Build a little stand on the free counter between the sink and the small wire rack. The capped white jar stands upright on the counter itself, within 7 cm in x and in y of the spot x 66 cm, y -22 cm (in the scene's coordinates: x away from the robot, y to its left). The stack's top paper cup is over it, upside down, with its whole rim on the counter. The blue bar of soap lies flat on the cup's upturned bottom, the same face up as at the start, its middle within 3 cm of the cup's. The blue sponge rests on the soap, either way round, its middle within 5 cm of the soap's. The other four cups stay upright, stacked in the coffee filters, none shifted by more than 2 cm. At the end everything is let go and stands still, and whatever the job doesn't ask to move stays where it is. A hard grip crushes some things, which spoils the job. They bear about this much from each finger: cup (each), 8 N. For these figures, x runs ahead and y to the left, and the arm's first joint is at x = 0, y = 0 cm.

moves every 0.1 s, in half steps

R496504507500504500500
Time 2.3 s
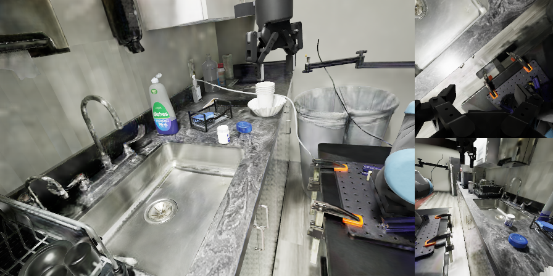C528 R540535379503600498589498546085

R492510514500508500500
R475528546500526500500
R460546573500540500500
R443570609501560501500
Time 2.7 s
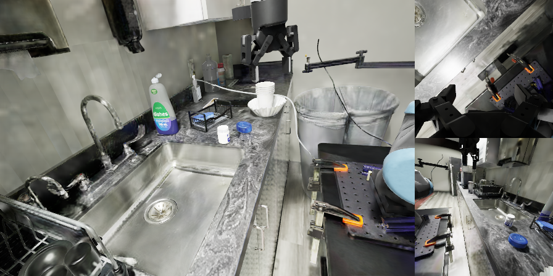C528 R537537383502600498592499538085

R429590634501576501500
R421604654501588501500
R416612666500594500500
R414616670500598500500
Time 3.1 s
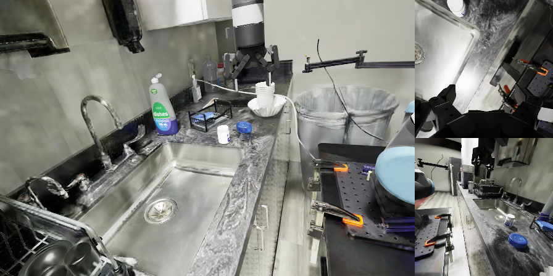C528 R529546398501600499599499510085

R413618674501598499500
R412618676503598500500
R412618676503598500500
R417612664503592500500
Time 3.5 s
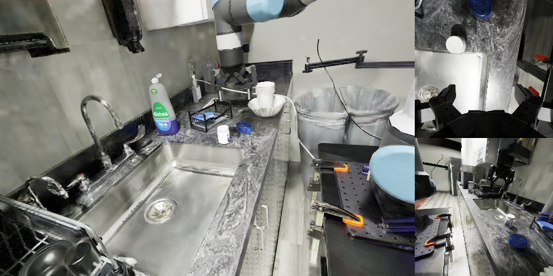C528 R517561422500600499594499465085

R424604651501586501500
R442582619501566501500
R458562587500550500500
R474540556500532500500
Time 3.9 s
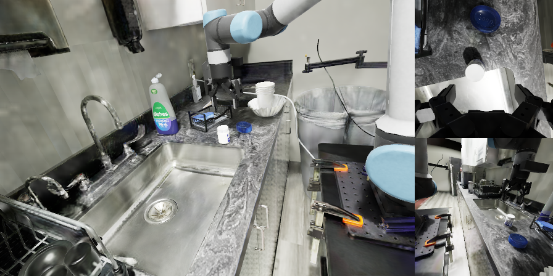C528 R509572437500600500579500439085

R486526531500518500500
R493514516500510500500
R497510509
R500506503
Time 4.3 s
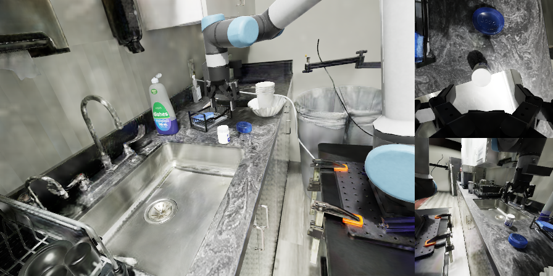C528 R508573440500600500576500435085

R501504501
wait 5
R499504499500492500500
R499508499500486500500
R496520499500462500485
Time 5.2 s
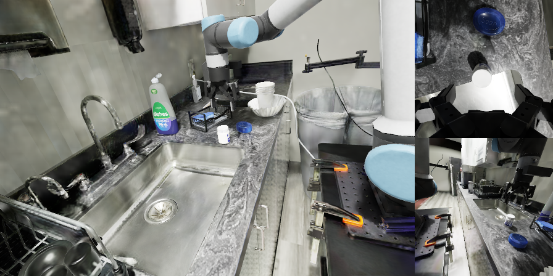C528 R508574440500600500577500436085

R493530499499438499485
R491544497499408499485
R489556497499384499490
R487568496500378500493
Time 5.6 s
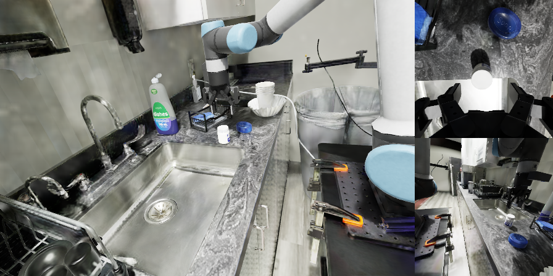C528 R507578441500600500591500458070

R487578496500378500500
R490594496500402500500
R493604496500426500500
R496602496500454500500
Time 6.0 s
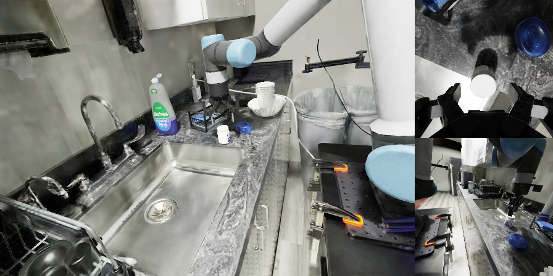C528 R506589441500600500600500507070

R497596494500474500500
R497574494500486500500
R499554496500492500500
R499534496
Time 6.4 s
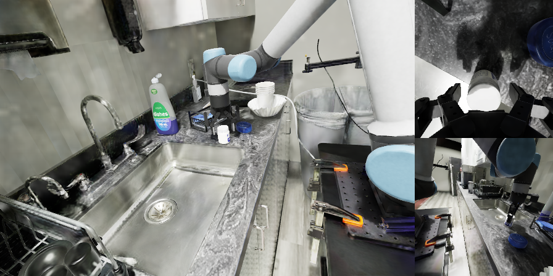C528 R505598440500600500599500514070

R499518496
R499510496500498500460
R499506496499498499460
R500502497499500499460
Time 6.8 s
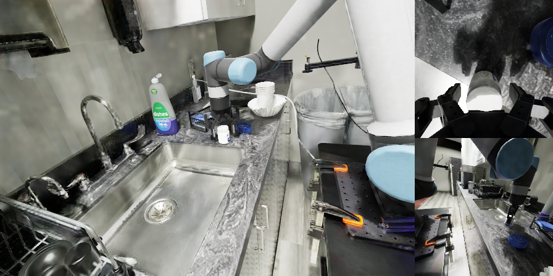C528 R505600440500600500599500515066

R500500497
R501498499500500500463
R500496500500500500478
R500492500500500500480
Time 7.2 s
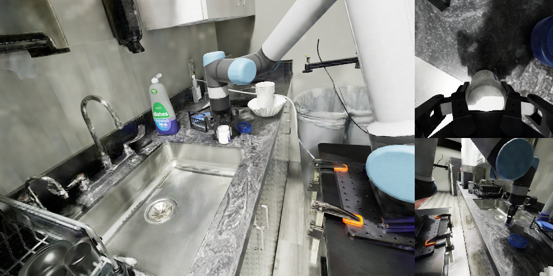C528 R505600440500600500599500516045

R500486500500500500480
R500472500500500500480
R499458501
R499454504
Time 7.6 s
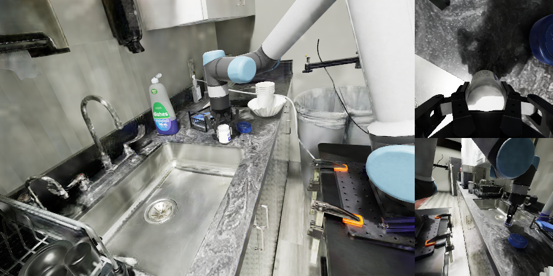C528 R506599439501600499599499516045

R499456504
R499466504
R499474504
R497480506
